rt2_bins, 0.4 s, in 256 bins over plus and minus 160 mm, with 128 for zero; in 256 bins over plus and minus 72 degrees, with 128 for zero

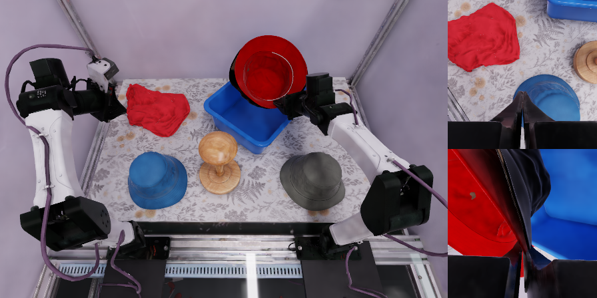R 432 -157 231, 76 25 -60, -57 -19 -80, 2. L 339 321 313, 66 -48 -58, -58 -81 1, 0. Camera -123 12 859, 51 2 -86, 0 -100 -2

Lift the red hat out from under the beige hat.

0 128 128 129 128 128 128 255 128 128 128 128 128 128 255
